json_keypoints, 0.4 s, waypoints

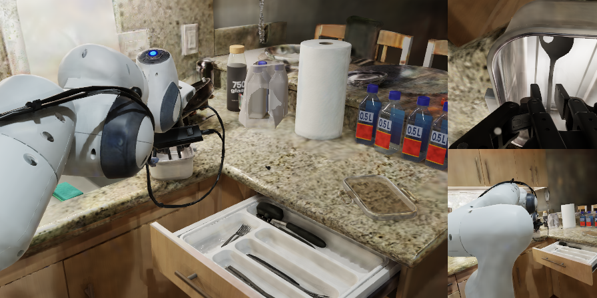R 729 537 38, 38 30 -88, -79 59 -14, 18. Camera -6 -350 553, 66 63 -40, 69 -72 0
{"arm": {"points": [683.9, 501.5, 143.5, 744.2, 525.7, 40.8, 713.9, 548.3, 35.4]}}

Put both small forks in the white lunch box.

{"arm": {"points": [682.0, 499.1, 188.1, 741.1, 522.4, 84.5, 711.2, 544.9, 79.5]}}
